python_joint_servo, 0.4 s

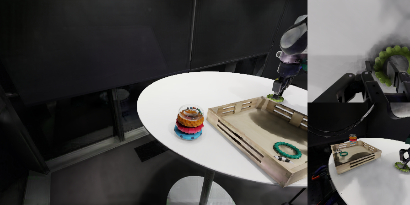R joints -19 26 -10 -113 5 138 -31, 545 -293 12, 0 0 -100, 0 100 0, 31. Camera 278 557 360, 77 -42 -48, -50 -86 -4
arm.servo_j([-0.327, 0.459, -0.177, -1.964, 0.084, 2.406, -0.546])
arm.gripper.move(0.031)

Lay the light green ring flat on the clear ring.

arm.servo_j([-0.329, 0.449, -0.173, -1.979, 0.084, 2.411, -0.547])
arm.gripper.move(0.000)
